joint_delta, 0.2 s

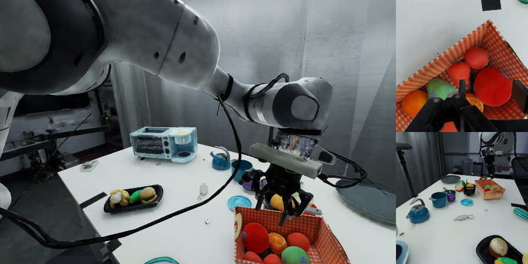R joints -29 29 0 -89 -2 97 -21, 509 -298 175, -33 13 -93, 14 99 9, 60. Camera 144 -400 515, 71 65 -29, 66 -75 -7

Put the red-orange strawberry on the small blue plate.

R500491500439498553500500
